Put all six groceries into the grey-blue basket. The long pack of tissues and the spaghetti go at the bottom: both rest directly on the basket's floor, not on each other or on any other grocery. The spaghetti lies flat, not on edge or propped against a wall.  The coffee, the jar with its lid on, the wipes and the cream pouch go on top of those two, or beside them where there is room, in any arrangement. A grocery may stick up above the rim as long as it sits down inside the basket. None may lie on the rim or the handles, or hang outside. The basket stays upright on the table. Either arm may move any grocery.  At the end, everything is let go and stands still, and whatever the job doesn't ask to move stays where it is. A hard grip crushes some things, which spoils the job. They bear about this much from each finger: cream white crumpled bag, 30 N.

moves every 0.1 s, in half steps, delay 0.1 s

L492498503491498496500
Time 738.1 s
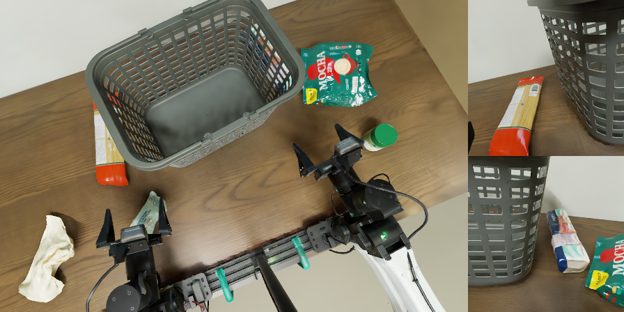C578 R550648294459512590590491542104 L444647253475509596595520523105

L485498505481498495500
R503496510491500496500 L476486512471496491500
R506492517481500493500 L468460518471496491500
R510480536472500489500 L462454528469498492500
R506466547469496491500 L455460534467498492500
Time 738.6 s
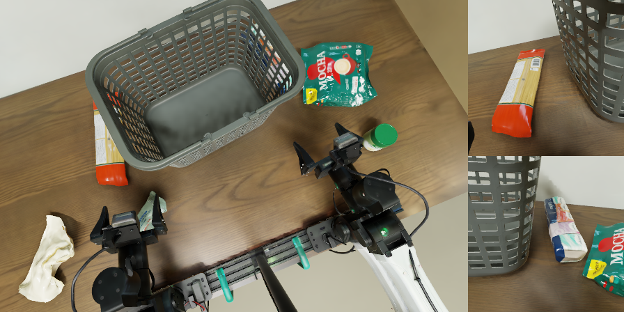C578 R551650296462522590591492541104 L440650255472532591596517523105

R506470562463492490500 L450462543467500492500
R504472570461488490500 L446462548467502492500
R497478548477488493500 L461462536482504497500
R496476550482486496500 L460464538485504499500
R506482558476488495500 L455468539482504497500
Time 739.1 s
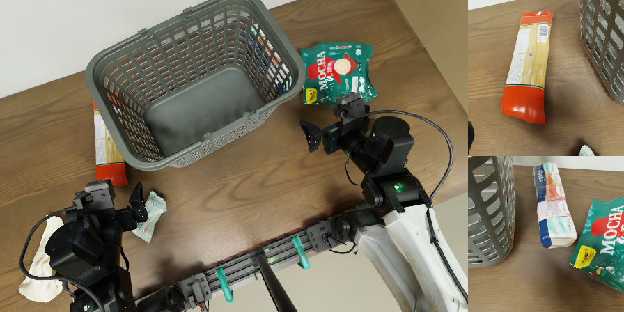C578 R555648309465551579590497542104 L430650261475561576597513521105

R508476563478490496500 L451462544484502498500
R507484567478488496500 L451470544482502497500
R507482571478486496500 L449472545482502497500
R510482576480488497500 L444470547484502498500
R507488577478488496500 L441476548482502497500
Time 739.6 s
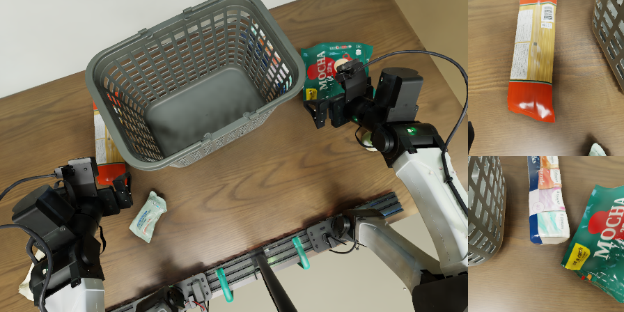C578 R558648322465568565589503545104 L423651268481576563598510519105

R504490581476488495500 L440480552480502497500
R503492582480488497500 L442482553480502497500
R495496581480488497500 L442488553479500499500
R485500580476488495500 L441490555477500498500
R479502580478490496500 L443492555479498499500
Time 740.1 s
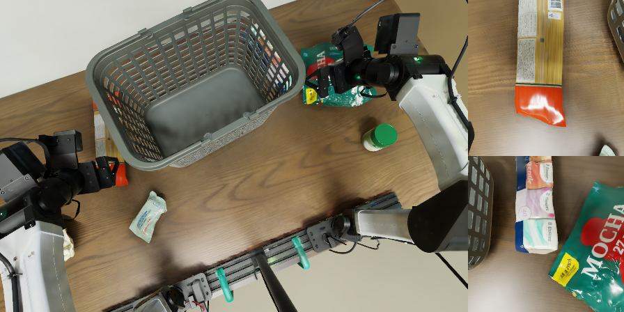C578 R559649338465582546587510548104 L415652276489588546599504516105

R467510577479490494500 L446498559478500500500
R456516571477490493500 L452504559478500500500
R452520570478490492500 L458508561478500500500
R451532561478492490500 L472520562478500500500
R454536549480494490500 L481524561480500501500
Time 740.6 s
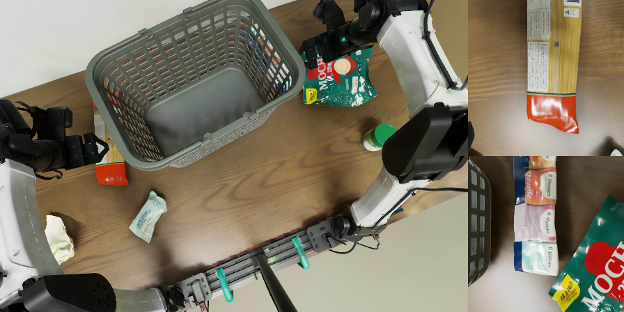C578 R551653354466591525584517552104 L407656287494597524599502516105

R457538539484496492500 L488524555482498502500
R465534532486498492500 L487520546485496501500
R474530522489500494500 L490516539490496503500
R479528516491502495500 L491516531494496504500
R484526509493502495500 L495514524494496504500
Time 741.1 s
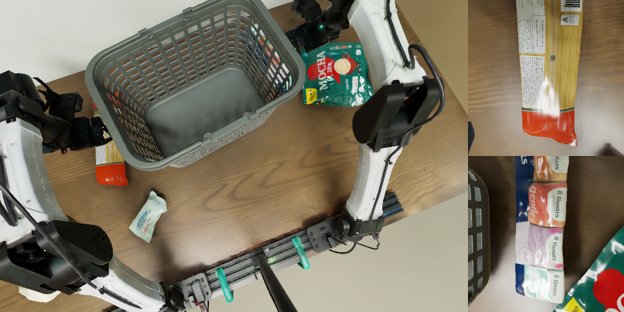C578 R544659360470594515583518553104 L407662294497599512599501515105

R487526506493502495500 L496512522495496502500
R488526504493500495500 L496512522
R488526504493500497500 L497512520497498503500
R486526503493500497500 L497512520
R486524503493502497500 L497512520497498503500
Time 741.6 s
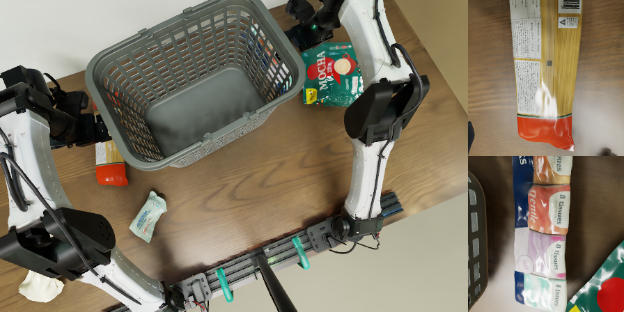C578 R542662361471595512583518553104 L408665296497600508599502515105

R489518502494502498500 L496508516
R493514502 L493504512
R496510499 L491500512
R496510499 L491498512
R496512499 L491500512
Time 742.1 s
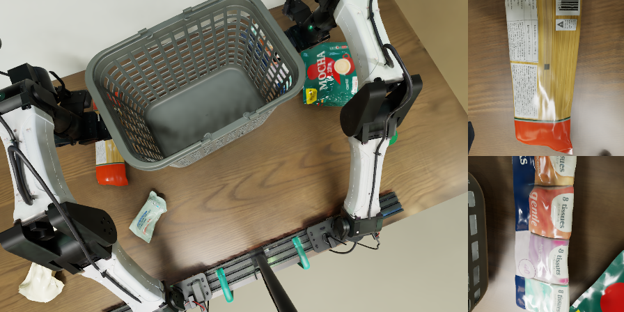C578 R541663361472595511583518553104 L408666297497600507599502516105

R496510499 L492502510
R496510499 L495502507
R496508499 L496500505
R498504499 L499498504
hold
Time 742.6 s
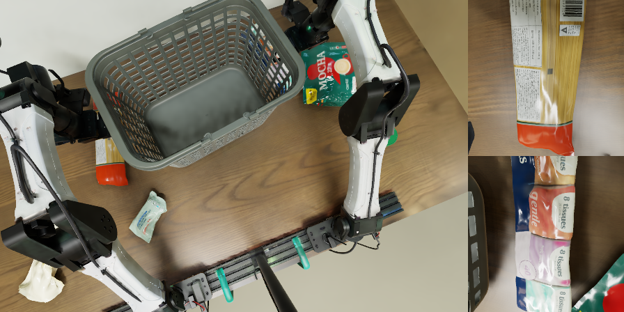C578 R540664361472596510583519552104 L407666298496600507599503516105

hold
hold
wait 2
R495520502 L499522502
R488542504498498499500 L496546505
R483566500 L497570501
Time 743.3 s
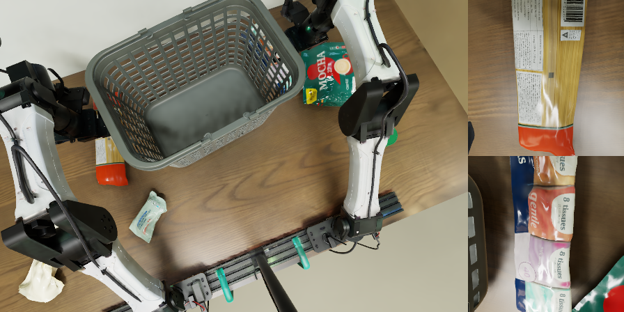C578 R540666362472595511583518552104 L406667301494599511599504516105

R479580499494500500500 L502588490491500496500
R481586495491500501500 L502590488491498496500
R484582492491502501500 L503586486491498496500
R490556492494502500500 L506560485493500497500
R491546490494500500500 L506554485493500497500
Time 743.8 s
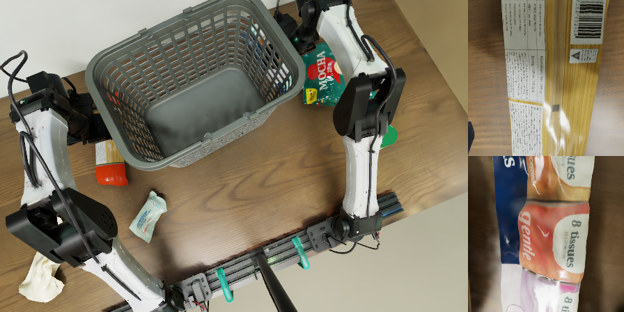C578 R536679363472596510583519553104 L405680302494599509598504517105

R491542495 L505550487494500498500
R491544495 L505550487494500498500
R493546491 L506550483491500495500
R495542492 L506544483493500495500
R495536492 L506540485495500496500
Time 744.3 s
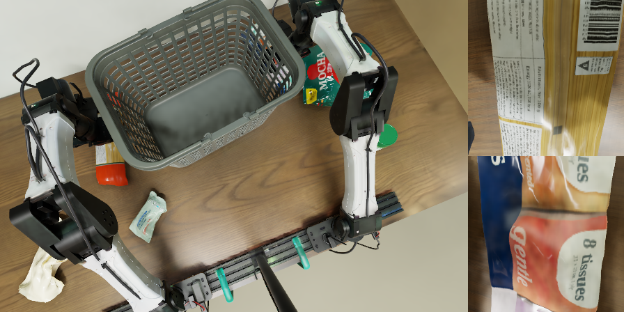C578 R534685364472596509583519553104 L405687302494599509598505517105

R497532492 L508534486495500496500
R497532490 L508534484493500495500
R497534490 L508538484493500495500
R497536490 L506538485495500496500
R497530490 L506532483495500496500
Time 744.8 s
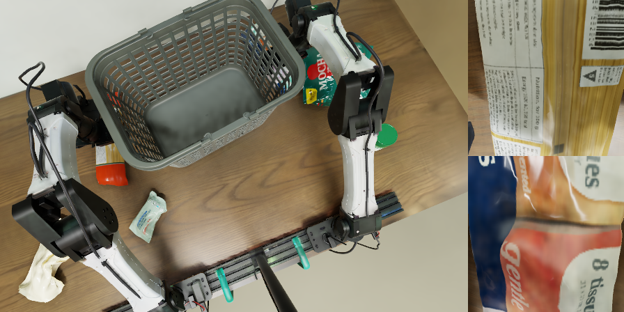C578 R533688364472595509583519553104 L405690303494599509598505517105

R500524489 L509526482493500495500
R501518492 L508522484495500496500
R501516492 L508522484495500496500
R501516492 L508520484495500496500
R501516492 L508520484495500496500
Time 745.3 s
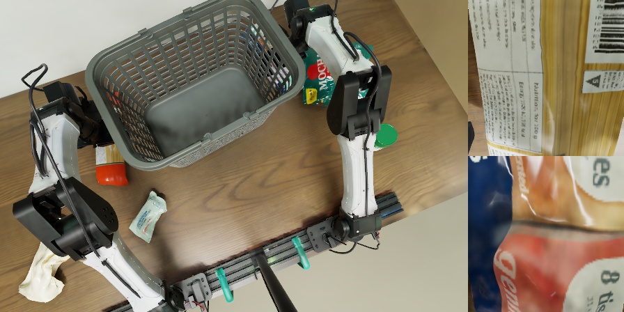C578 R533689364472596509583520553104 L405692302494599509598504517105

R501514492 L507514488
R500508496 L503508493
R501504498 L501502496
hold
hold
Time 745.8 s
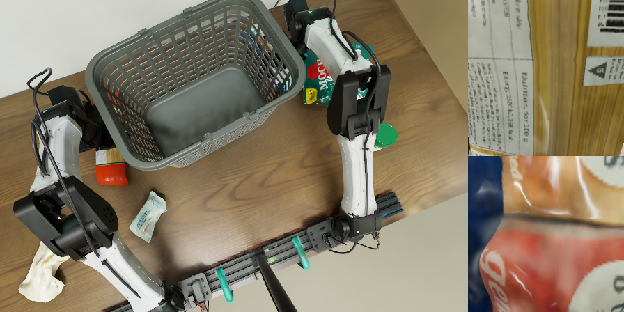C578 R533691363472596507583520552104 L406694300495600507599504517105

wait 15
R500500500500500500460 L499498502500500500460
R500500500500500500460 L499498502500500500460
R500500500500500500460 L499498502500500500460
R502500501501500498460 L501498503500500500460
R504500501501502498460 L499498502500500500460
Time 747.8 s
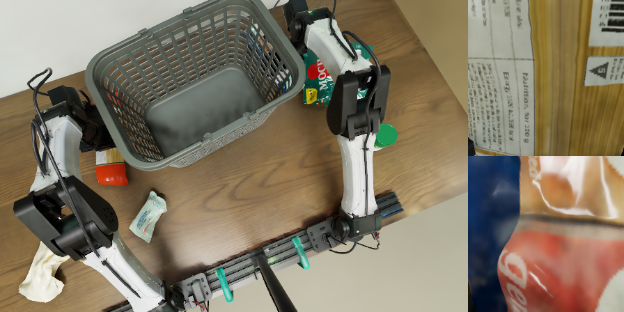C578 R532691363471596507583521553059 L406694300495600507599504517077

R502500501501502498460 L499498502500500500460
R502500501501500498460
hold
L499498504
L499498504
L497496503
R501472496501506503490 L495468502506502502490
R503442493502510505490 L492440503509502504490
R509398486503516510490 L488394504516504508490
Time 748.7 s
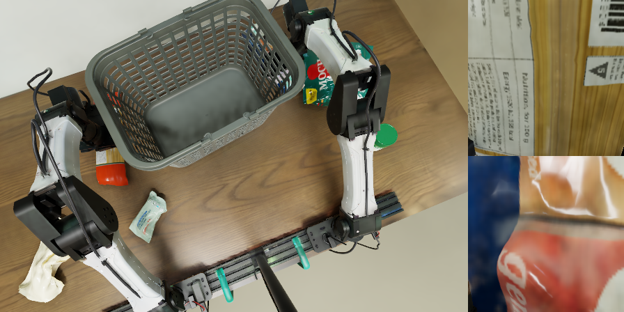C578 R532691362471596507583521552059 L406694300495600506599504517077

R515356484506520513490 L481350504525506512490
R510360495510516512490 L478358513527506512490
R518334503517518517490 L472336513535506515490
R528320494516520519490 L471332502533506515490
R522352493514516518490 L474364501527506512490
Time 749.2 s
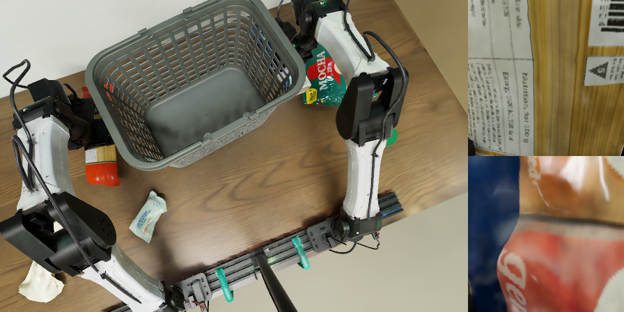C578 R536678358472596508587522543059 L406678299493599512599505514077

R506386502515510516490 L478394507524504511490
R493424502511504515490 L484424513520504510490
R486444497506500513490 L489442511517502506490
R488446498506500513490 L488444508514502508490
R487444500508498514490 L488444508514502508490
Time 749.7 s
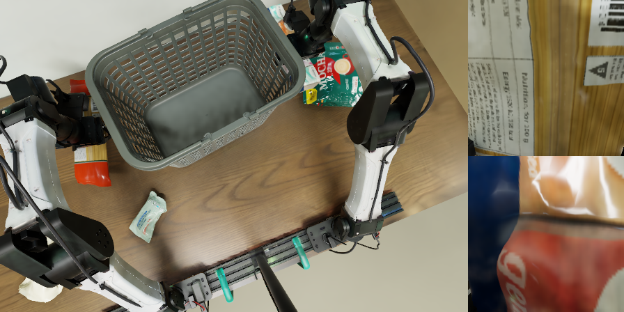C578 R539669357470595511589524538059 L404670299492598517599506513077

R490446505510500512490 L488446508514502508490
R493450506510500508490 L489454507512500507490
R498462506509500505490 L493472508509500504490
R500480504 L496492505
R502494505 L499508502
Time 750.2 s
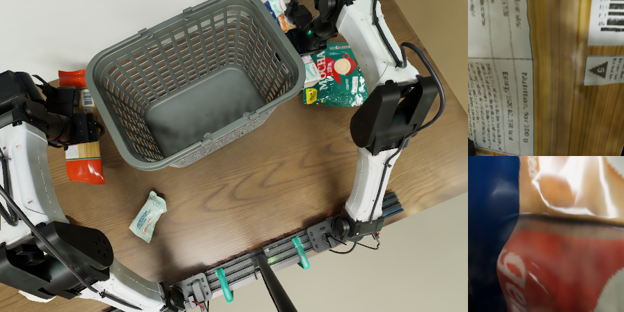C578 R538662357465593514588527539059 L402662300488596524599509513076

R502502505 L500510500
R500502504 L500510500
L500510500
R500504500 L501510498
R500504500 L500510500
R500504500 L501510498
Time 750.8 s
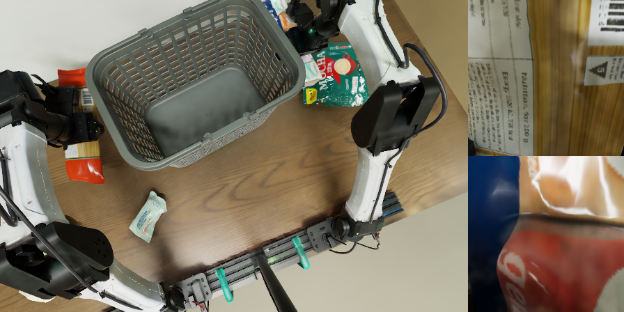C578 R538661358465592515588527539059 L402662300488596525599509513076

R500504500 L501510498
R500504500 L501510498
L501510498
L501510498
L501510498
L501510498
R500504500 L503510499
R500504500 L503510499
L500470496506502502490
L497430492512504507490
R500504500 L495384490522508510490
R500504500 L497336486530510516490
L496344494532510516490
L504328500537512520490
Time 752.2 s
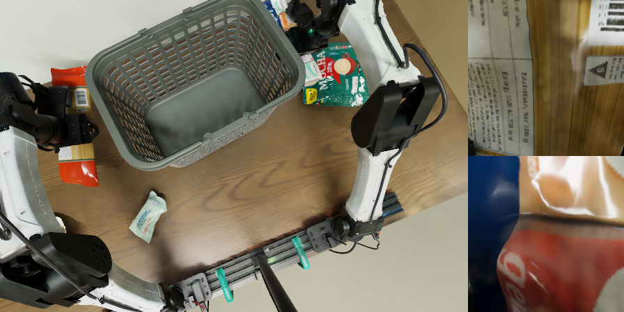C578 R538661358465592515588527539059 L401651298487594531599510511076

L517328494537514520490
L536324490537518520490
L531358492530516516490
L541350492532518518490
L566354495532522518490
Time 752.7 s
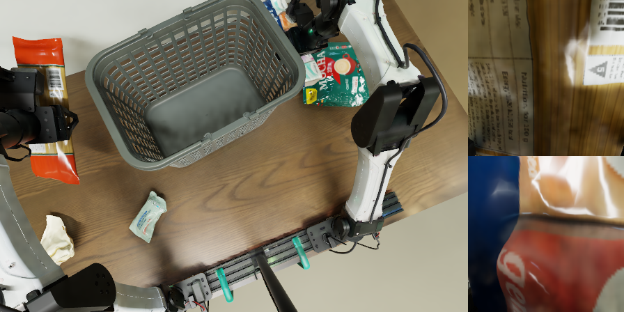C578 R538661358465592515588527539059 L403628297482586548598518506076

L588344495535526522490
L575368499530522518490
L585366496532524518490
L595372493530524518490
L612370493531528520490
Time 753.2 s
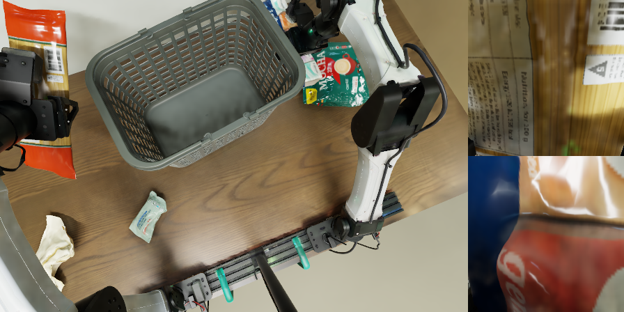C578 R538661358465592515588527539059 L417610297482577561597526496076

L627362492534530523490
L586388488527520519490
L568404485526514516490
L560420488522512515490
L574426492520516516490
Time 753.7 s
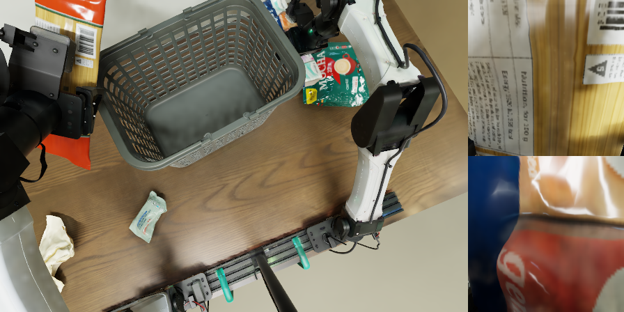C578 R538661358465592515588527539059 L435596299487568572593534484076

L565430492518516513490
L565430492521516512490
L569434494521516512490
L581436496521520512490
L567440493519516512490
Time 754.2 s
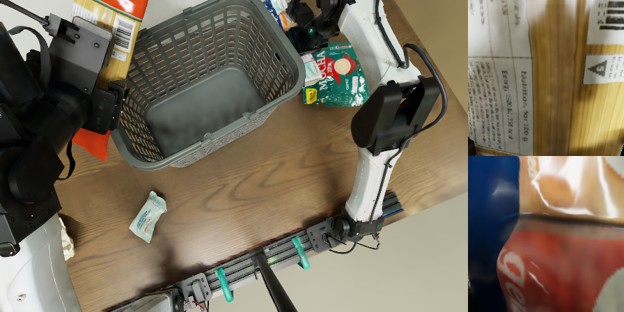C578 R538661358465592515588527539059 L451592301495564576588539473076

L561454497515516510490
L564464505514516509490
L572472514512520509490
L558476511510516508490
L548500520503516508490
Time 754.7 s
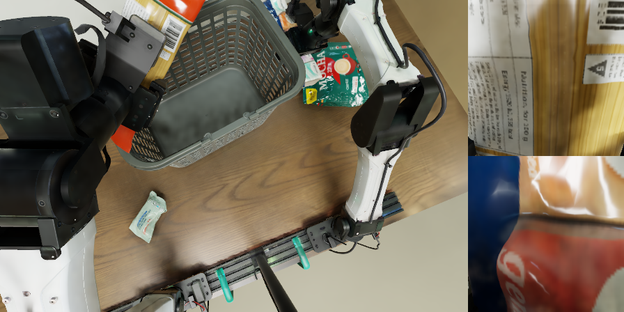C578 R538661358465592515588527539059 L465591303504562578582543462076

L546524530498516506490
L552542539493518506490
L544536530494516504490
L540546526490518503490
L534552523487518501490
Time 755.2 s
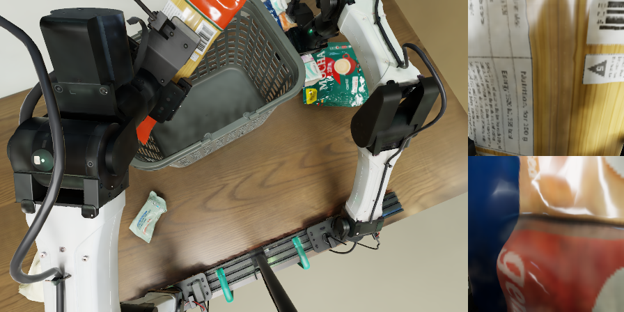C578 R538661358465592515588527539059 L472598308509567574577542453076

L535570526482520502490
L532560523484516503490
L529560515484516503490
L525560512484516503490
L527570512482518502490
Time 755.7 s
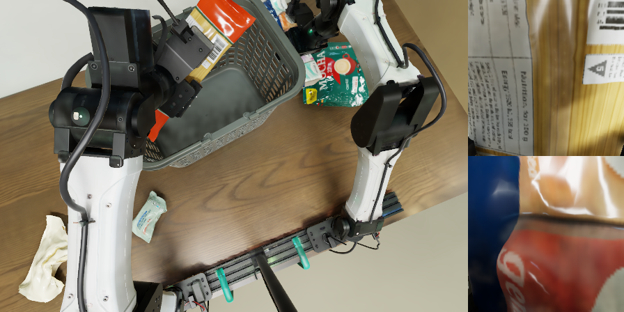C578 R538661358465592515588527539059 L475612313513576564572537441076

L526562510483516500490
L524572505480516501490
L525578503478516500490
L523586502476518502490
L522576498478516500490
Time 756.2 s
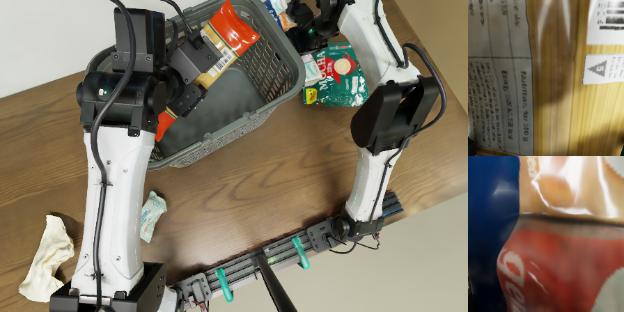C578 R538661358465592515588527539059 L477626316517583553567529432076

L523580496477516500490
L522580493477516500490
L522592491474516501490
L520576493478514502490
L519580488478514502490
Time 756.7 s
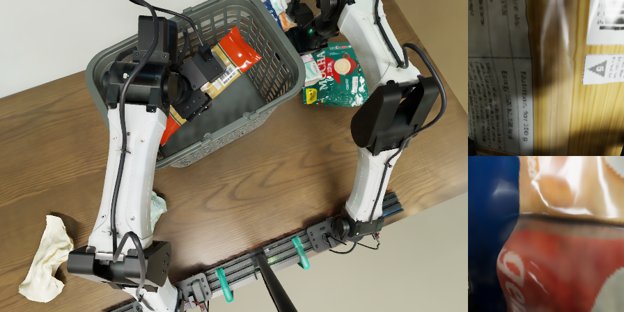C578 R538661358465592515588527539059 L478640316519590540562521425076

L521582484475514503490
L523592485473514503490
L521578484476512502490
L523578485477512504490
L523574483477514504490
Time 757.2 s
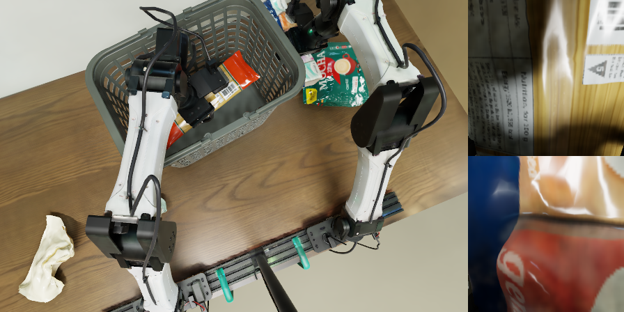C578 R538661358465592515588527539059 L479657315518596524558509419076

L523582485474514507490
L519566490481512506490
L515560495485510507490
L512548496486510510490
L511548498486510510490
